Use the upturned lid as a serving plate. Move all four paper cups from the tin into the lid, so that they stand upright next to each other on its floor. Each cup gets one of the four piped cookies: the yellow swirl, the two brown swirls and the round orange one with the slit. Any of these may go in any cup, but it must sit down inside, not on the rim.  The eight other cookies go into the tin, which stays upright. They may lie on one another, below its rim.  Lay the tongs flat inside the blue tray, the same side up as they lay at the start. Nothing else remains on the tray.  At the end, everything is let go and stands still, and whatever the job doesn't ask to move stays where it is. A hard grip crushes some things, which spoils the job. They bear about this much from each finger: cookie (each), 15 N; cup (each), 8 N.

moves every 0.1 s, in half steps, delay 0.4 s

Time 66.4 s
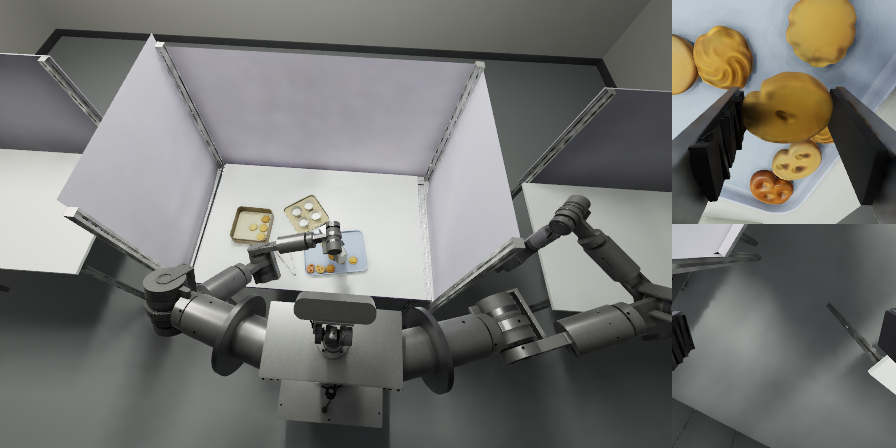C563 R659772350501600501582499558096e719712301 L497847392500600500552500415040e423793371

L424498604
L424500604
L424504604
L424506604
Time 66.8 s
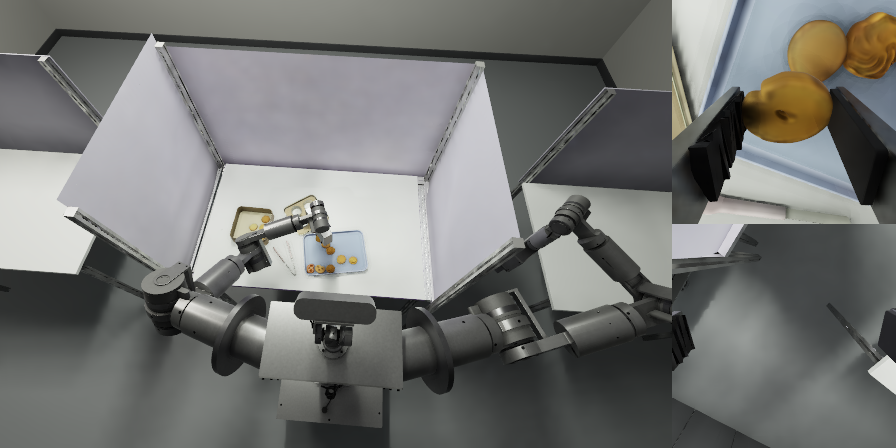C563 R659772350501600501582499558096e719712301 L480846414500600500552500415040e411790380

L427512598
L431516594
L451524564
L473530536
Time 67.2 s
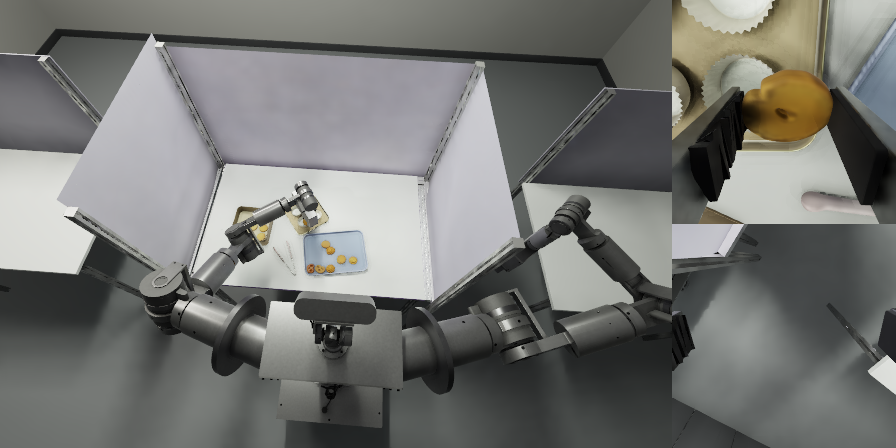C563 R659772350501600501582499558096e719712301 L462848440500600500552500415040e403784387

L487526515
L498516502
L500510500500500500505
L500502498500500500505
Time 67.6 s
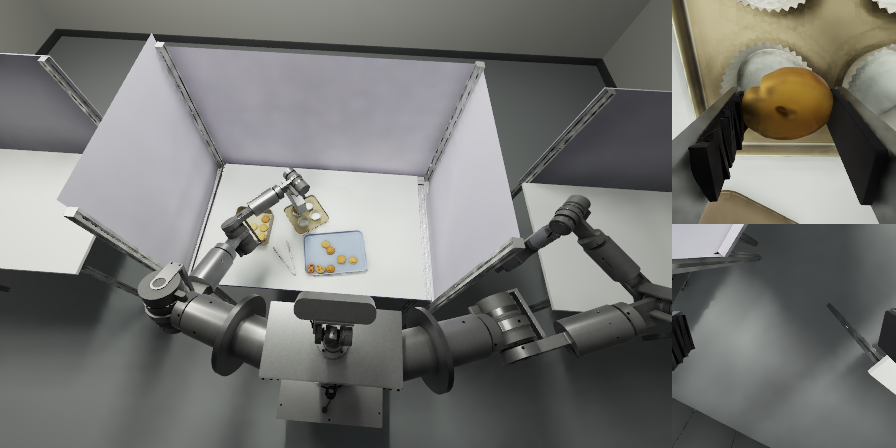C563 R659772350501600501582499558096e719712301 L453853452500600500552500415040e402780390

hold
hold
hold
hold
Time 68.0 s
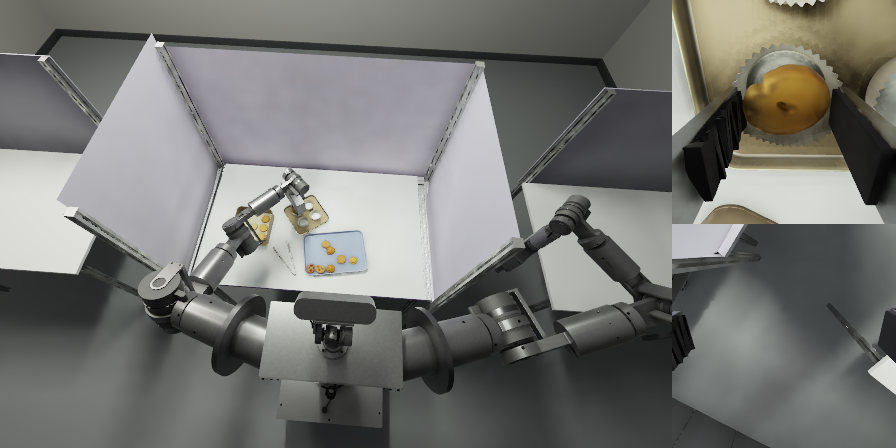C563 R659772350501600501582499558096e719712301 L453855452500600500552500415044e403780390

L504488498
L508474493
L531472465500504500509
L555476438500508500509
L576484416500508500500
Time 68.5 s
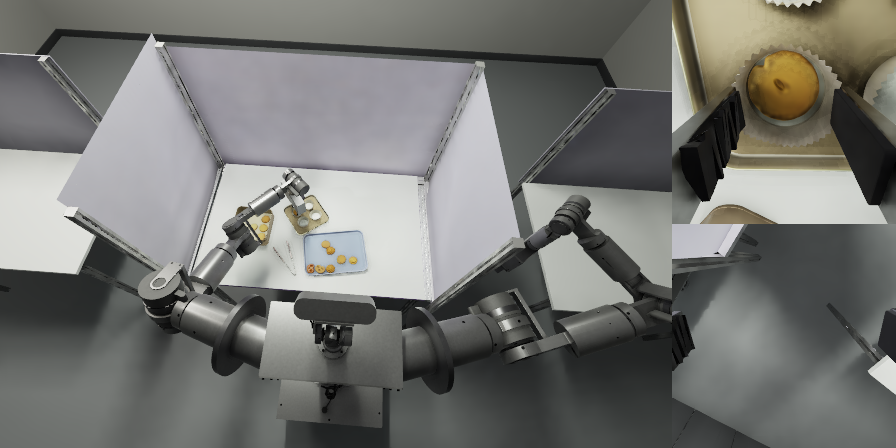C563 R659772350501600501582499558096e719712301 L453854452500600500553500415044e402780390

L589488403500510500500
L588494399500510500500
L588498399500510498500
L588500399500512498500
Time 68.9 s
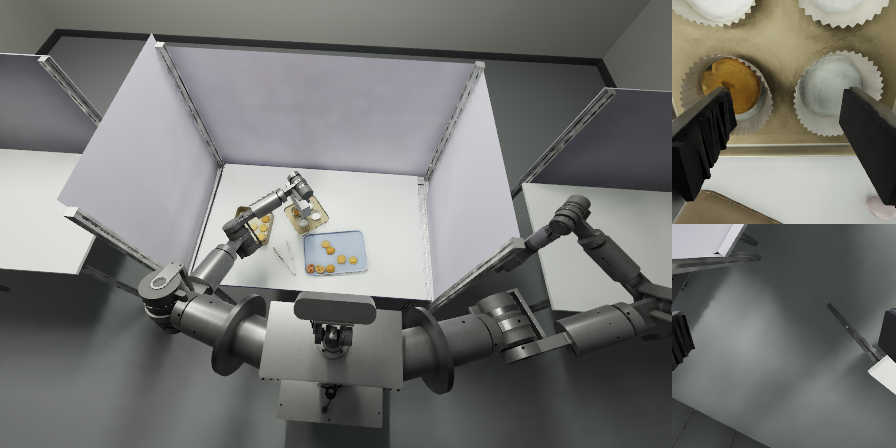C563 R659772350501600501582499558096e719712301 L464848440500600500549500413053e405783388

L588500399500510500500
L590502399500510500500e570516450
L588504399500510500500e572514446
L585508403500508500500
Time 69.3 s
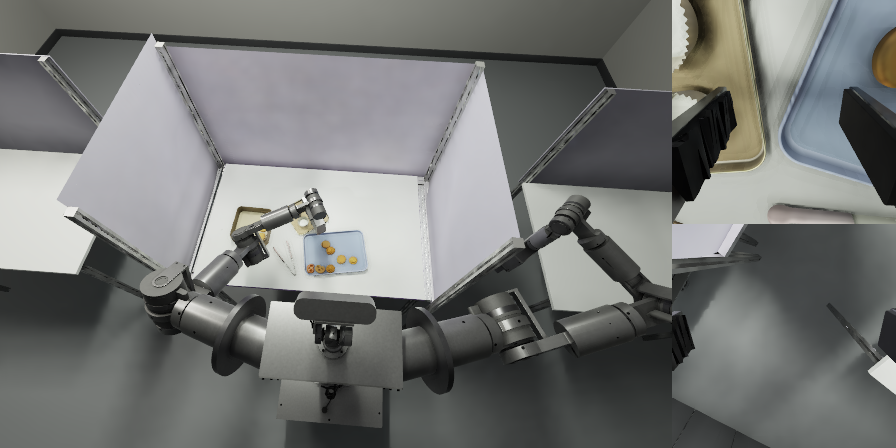C563 R659772350501600501582499558096e719712301 L483847418500600500542500409053e414787381

L579510410500508500500
L553508436500506500500
L531508463
L515506483
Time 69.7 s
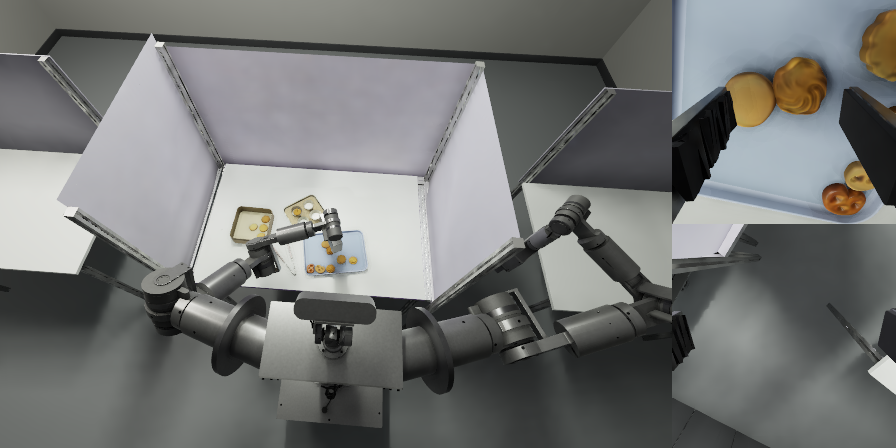C563 R659772350501600501582499558096e719712301 L502848396500600500536500407053e427790371

L502500496e498494506
Le495494508
hold
hold
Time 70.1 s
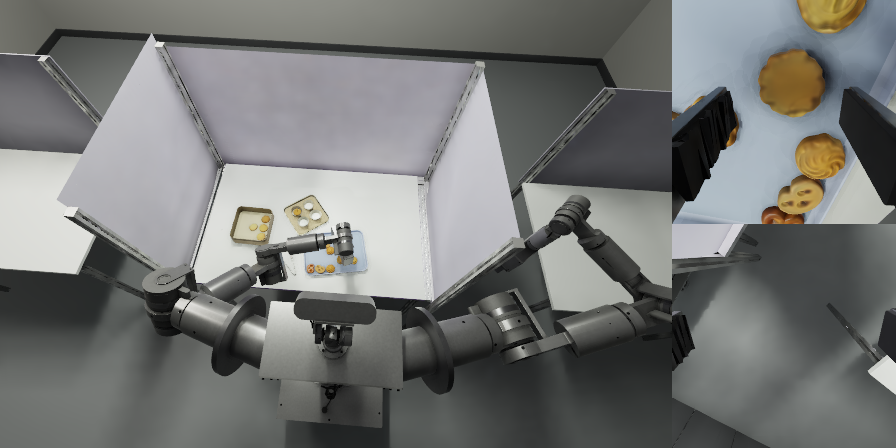C563 R659772350501600501582499558096e719712301 L510850387500600500534500406053e435789366

hold
hold
hold
L500516500
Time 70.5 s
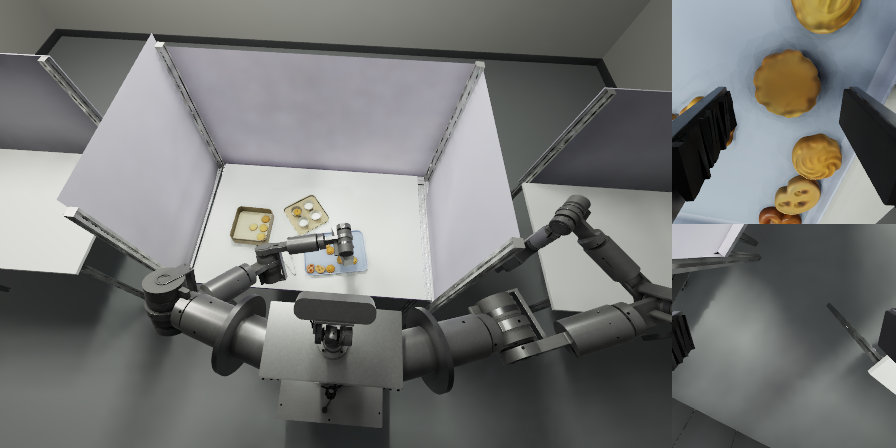C563 R659772350501600501582499558096e719712301 L511851387500600500534500406053e434790366

L500530500
L498536500
L498542500
L498530500
L498518500e495496508
L500508500500502500486e495492512
L498502502500500500486
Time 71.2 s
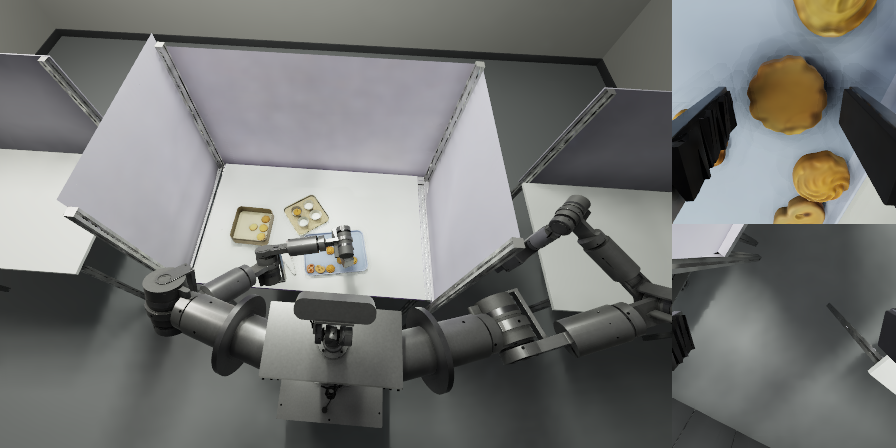C563 R659772350501600501582499558096e719712301 L511858387500600500534500406053e434791365

hold
L500500500
L500490500
L500480500
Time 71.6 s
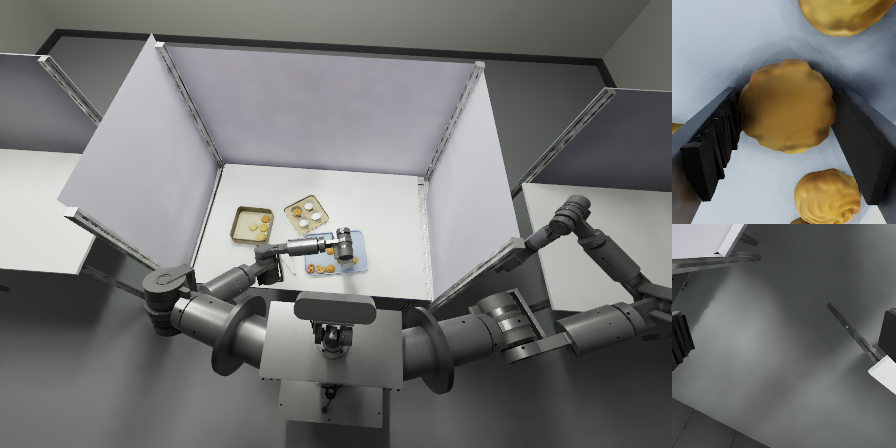C563 R659772350501600501582499558096e719712301 L510860387500600500533500406042e433791366

L500462500e498478520
L500448500e498472526
L500458506
L502472504
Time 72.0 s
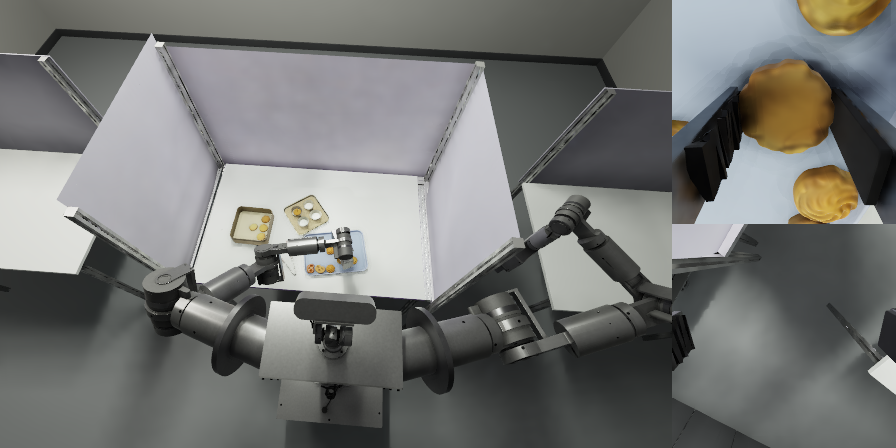C563 R659772350501600501582499558096e719712301 L510858386500600500534500406042e433790367

L500486500
hold
hold
hold
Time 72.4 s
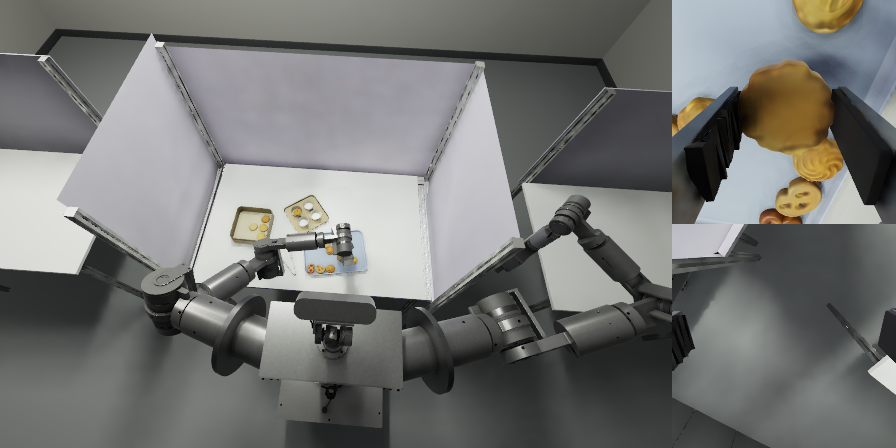C563 R659772350501600501582499558096e719712301 L510849387500600500534500406042e433786370

L488492507
L477482512
L446474528500496500500
L417470545500494500500
L398476556500492500500
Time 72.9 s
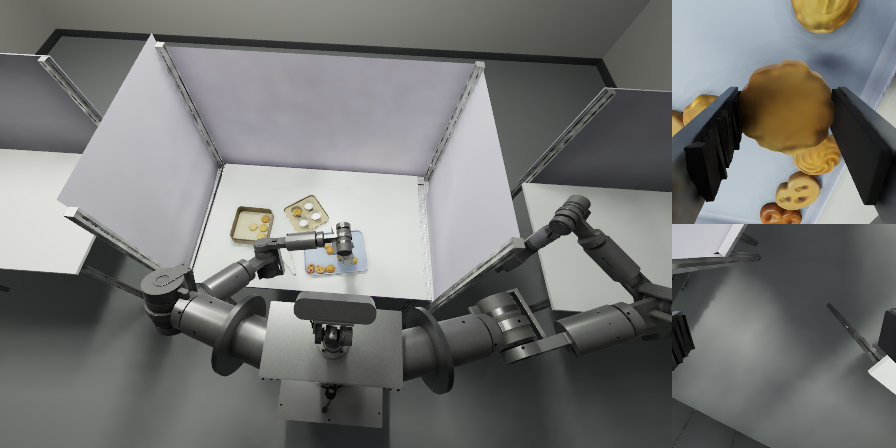C563 R659772350501600501582499558096e719712301 L509848387500600500534500406042e430786372

L390480559500490500500
L388486559500488500500
L386490561500488500500
L382494561500490500500
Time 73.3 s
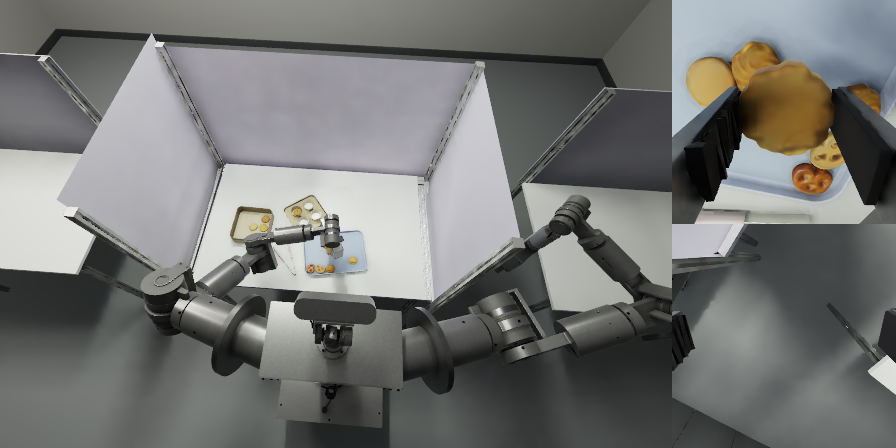C563 R659772350501600501582499558096e719712301 L493842396500600500537500407042e418788378

L384496559500490500500
L384498559500490500500e416516502
L386500559500490500500e419514496
L388504557500488500500
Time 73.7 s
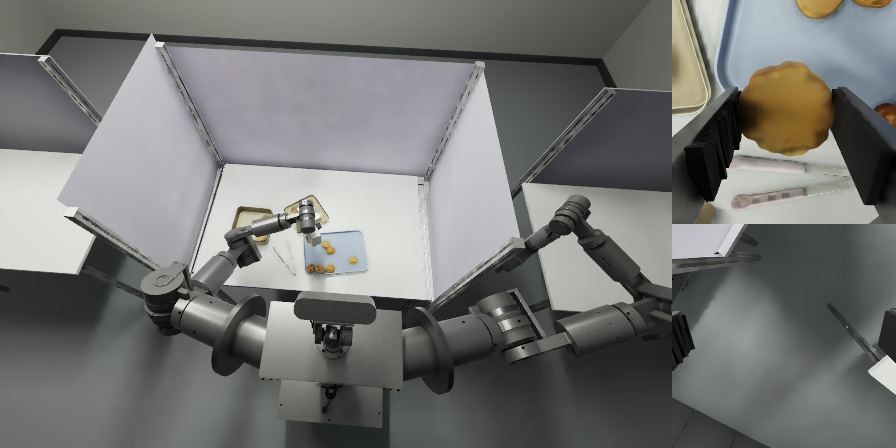C563 R659772350501600501582499558096e719712301 L465839410500600500546500411042e395791384

L384506561500488500500
L382510559500490500500
L384512557500490500500
L384522559500488500500
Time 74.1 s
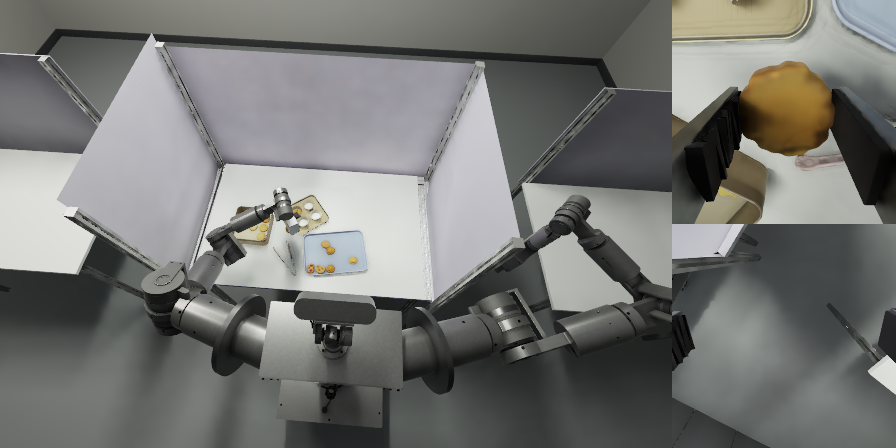C563 R659772350501600501582499558096e719712301 L442839422500600500552500414042e378793385

L386528557500490500500
L399544548500492502500e457508483
L415558543500492502500e470514480
L454560522
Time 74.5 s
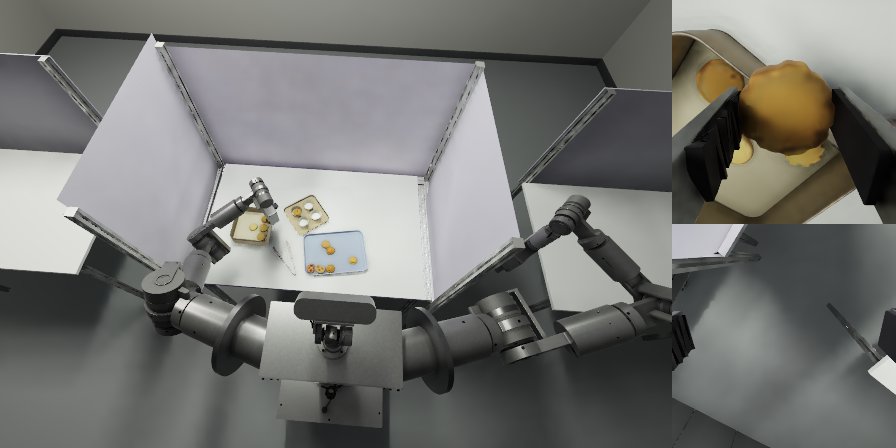C563 R659772350501600501582499558096e719712301 L418843435501600500558500419042e362792383

L480560506
L494542498
L500522496
L500508500500500500505
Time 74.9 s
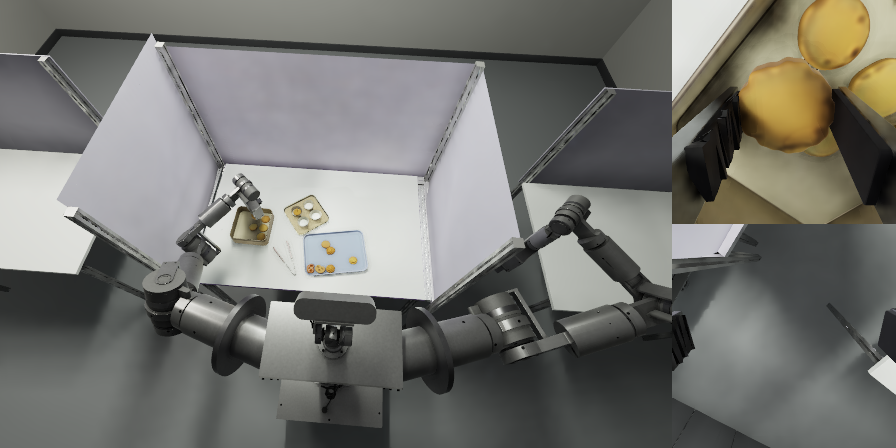C563 R659772350501600501582499558096e719712301 L400855444500600500563500422042e354793380

L500502500500500500505
hold
hold
hold
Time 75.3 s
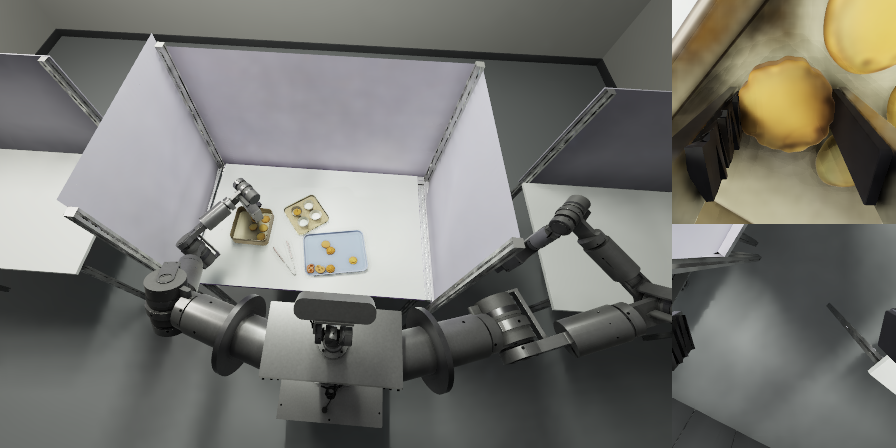C563 R659772350501600501582499558096e719712301 L399860444500600500563500422045e353795379

hold
L500484500
L500468500
L516448495500504500500
L531432490500510500500
L568440477500522498505
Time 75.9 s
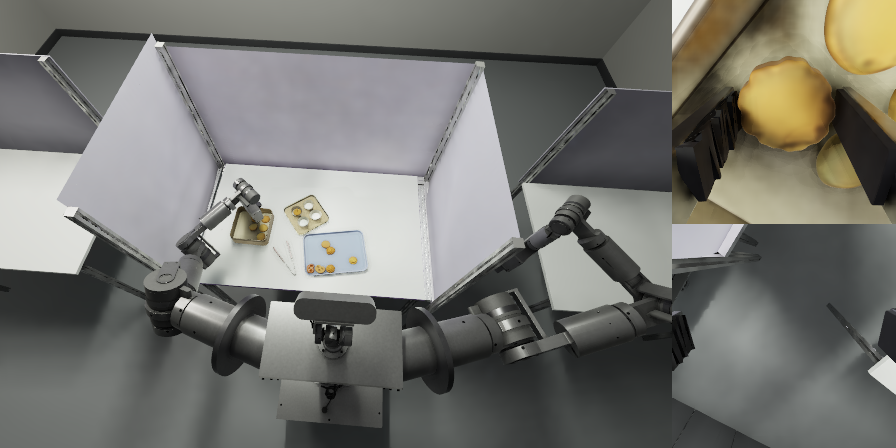C563 R659772350501600501582499558096e719712301 L400859443500600500562500422046e354794379

L599452462500532498505
L611468457502538500500
L615480457502540500500
L615486455500540500500e583508506
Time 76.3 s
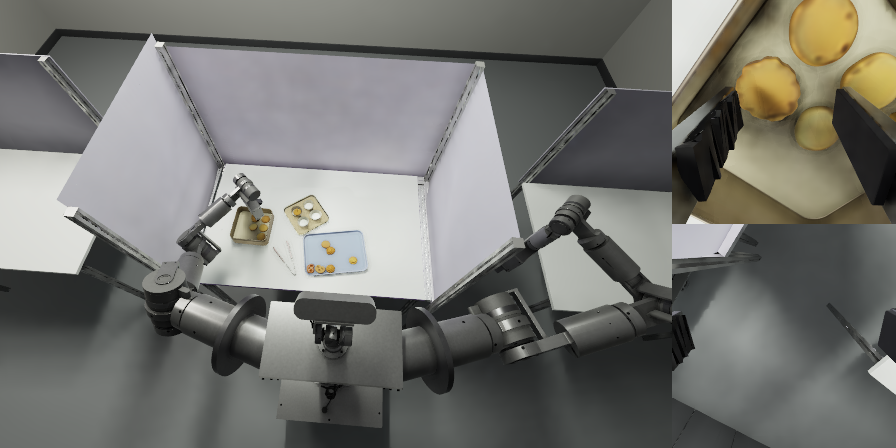C563 R659772350501600501582499558096e719712301 L407846440500600499555499416050e358792382

L617492455500538500500e587508503
L619498453500538498500
L615500453500540500500
L615504453500540500500
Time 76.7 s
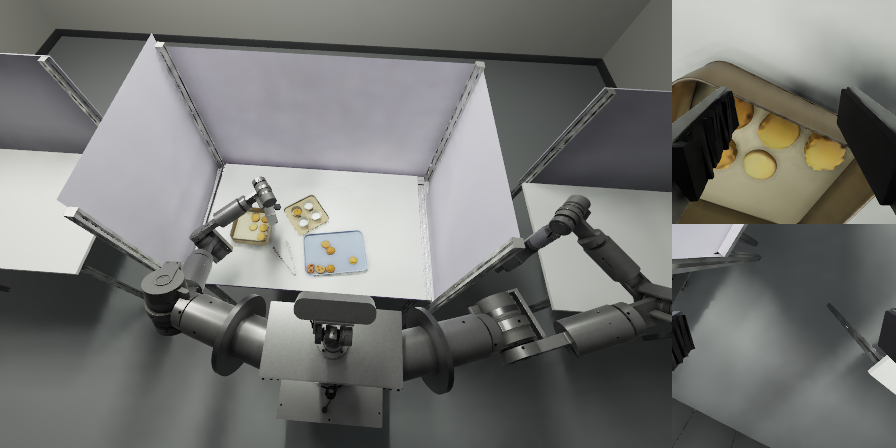C563 R659772350501600501582499558096e719712301 L435841429499600500524500403051e374791385

L619508453500540500500
L615514453500538500500
L615516453500538500500
L601524458500532500500e588496473
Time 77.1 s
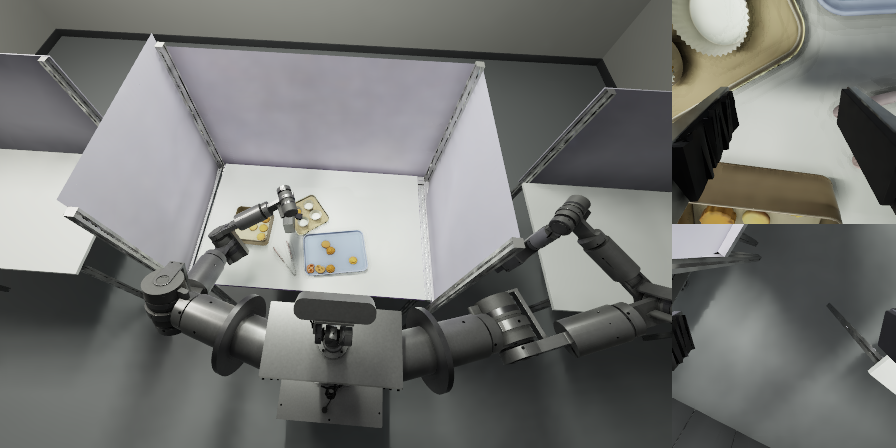C563 R659772350501600501582499558096e719712301 L461842419500600500493500400051e393790385

L589532463500526500500e578500468
L560528471500516500500
L529522486500506500500
L513512493
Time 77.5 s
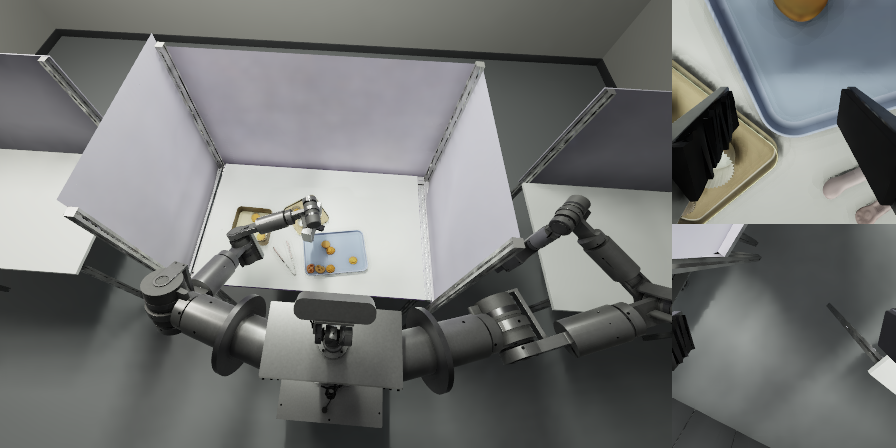C563 R659772350501600501582499558096e719712301 L482845411500600500469500405051e408788383

L502502498
hold
hold
L502516500500504500500
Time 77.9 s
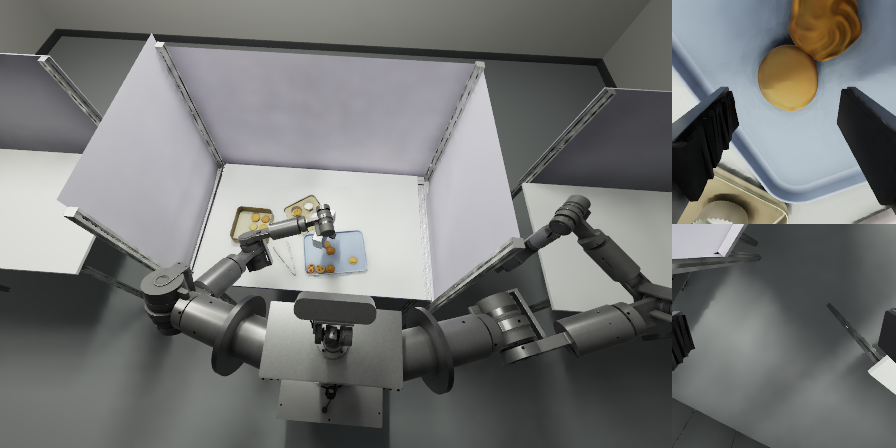C563 R659772350501600501582499558096e719712301 L491850407500600500462500407051e417789379

L502530500500508500500
L500536500500508502500
L500542500
L500530498
L498518498
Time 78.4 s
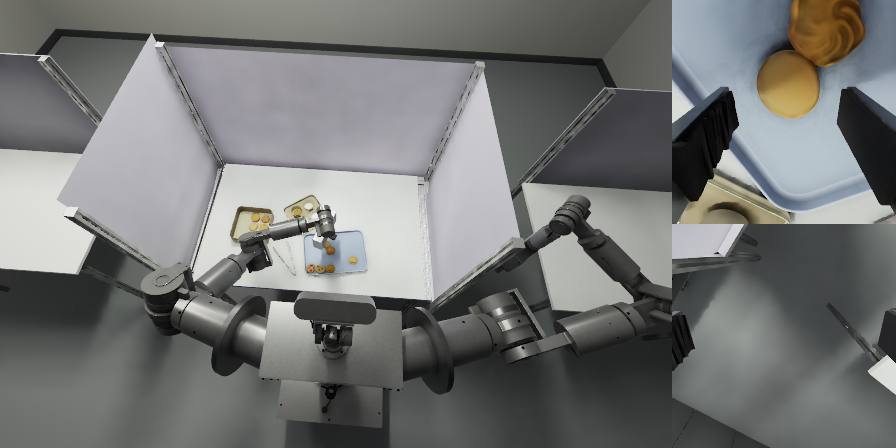C563 R659772350501600501582499558096e719712301 L491853407500600500459500409051e417789378

L500510500500502500485
L500502500500500500485
L500500500500500500495
hold
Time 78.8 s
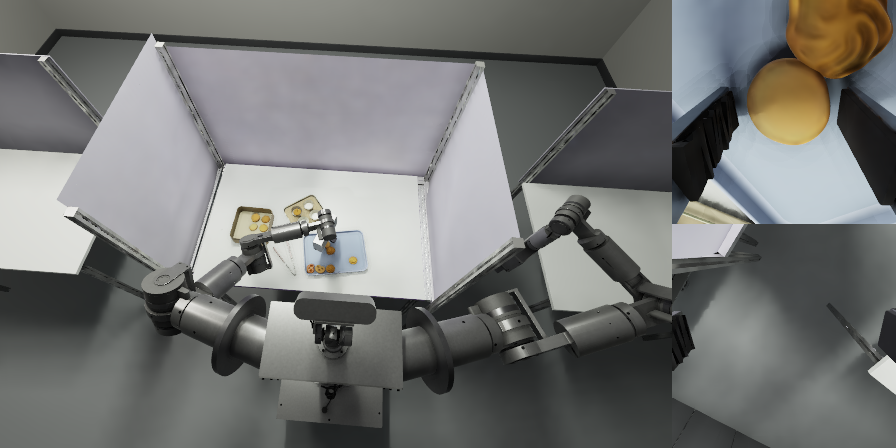C563 R659772350501600501582499558096e719712301 L491860407500600500457500409051e418791376

L500490500
L500480500
L500462500
L500446500
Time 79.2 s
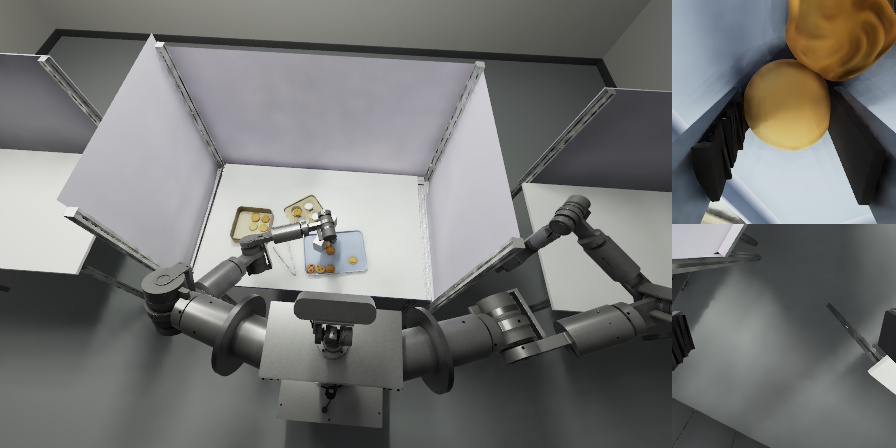C563 R659772350501600501582499558096e719712301 L491860407500600500457500410039e418791376

L502458502
L502474502
L500488502
hold
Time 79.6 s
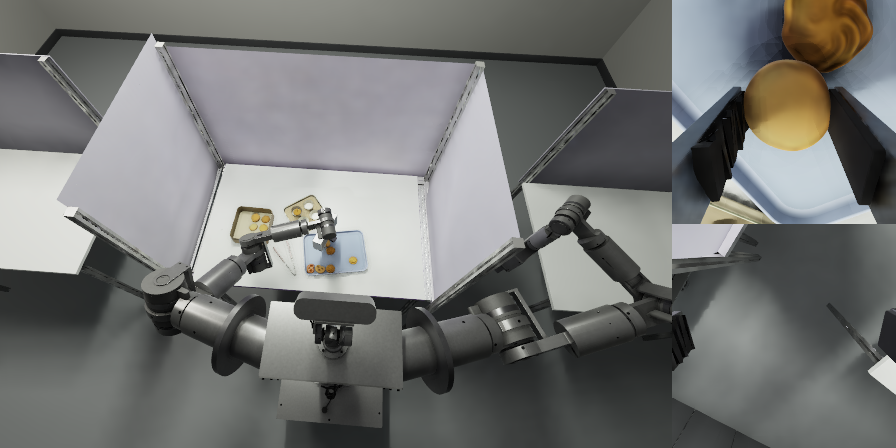C563 R659772350501600501582499558096e719712301 L491853406499600500457500410039e418789378

hold
hold
L486492505500498500500
L473486510500494500500
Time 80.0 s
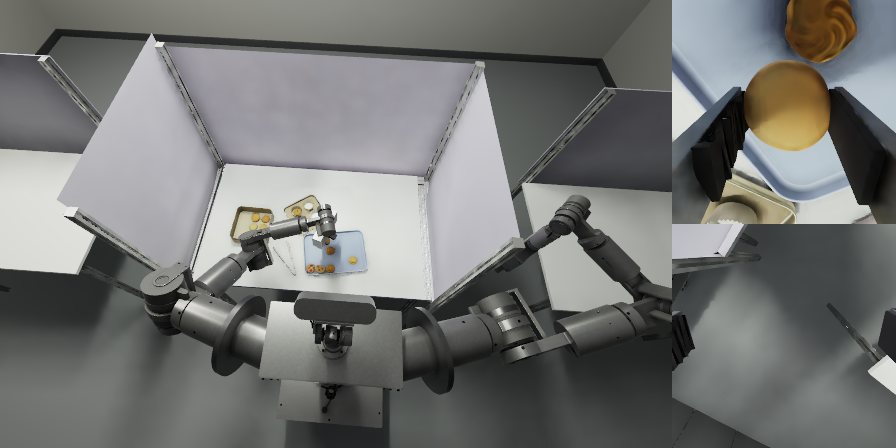C563 R659772350501600501582499558096e719712301 L491849407500600500457500410039e417788379

L440482523500484500500
L410480533500476500500
L393486540500468498500
L381490545500464498500
L379492545500464500500
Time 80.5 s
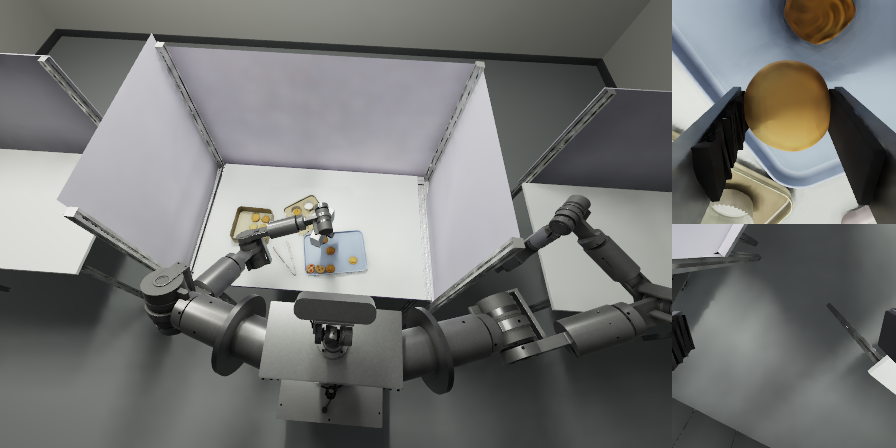C563 R659772350501600501582499558096e719712301 L484846409499600500462500407039e411789381

L377494546500462502500e417522496
L377498546500462500500e421522492
L381502543500462498500
L377502544500462500500
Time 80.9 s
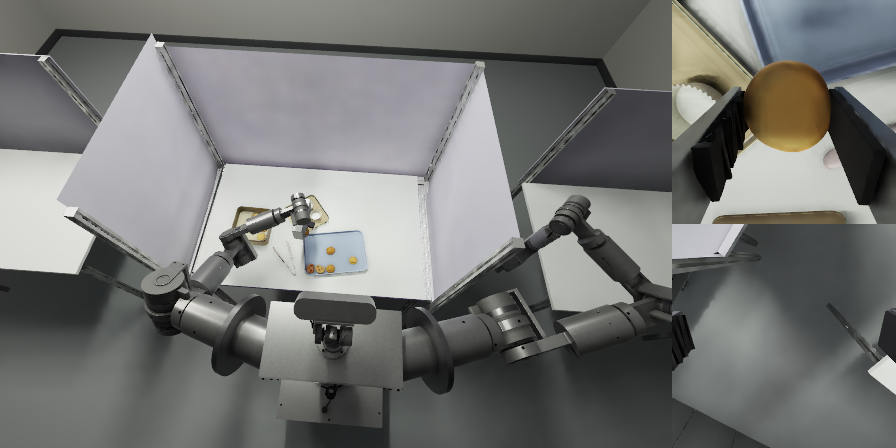C563 R659772350501600501582499558096e719712301 L459843418500600500488500401039e392793383

L379504543500462500500
L379508545500462500500
L377510544498462502500
L379514543498462502500
